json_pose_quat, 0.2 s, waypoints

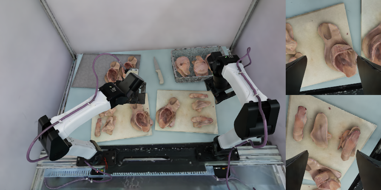R 254 -307 166, 6 -33 -94, -96 -27 3, 83. L 246 98 200, 65 -12 -75, -16 -99 1, 83. Camera -200 16 931, 53 4 -85, -2 -100 -6
{"right": {"position": [0.254, -0.307, 0.166], "rotation": [0.113, 0.785, -0.595, 0.126], "gripper": 0.083}, "left": {"position": [0.246, 0.098, 0.200], "rotation": [0.034, 0.934, -0.075, 0.349], "gripper": 0.083}}

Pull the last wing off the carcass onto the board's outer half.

{"right": {"position": [0.258, -0.312, 0.184], "rotation": [0.120, 0.788, -0.579, 0.172]}, "left": {"position": [0.248, 0.104, 0.209], "rotation": [0.032, 0.929, -0.071, 0.361]}}
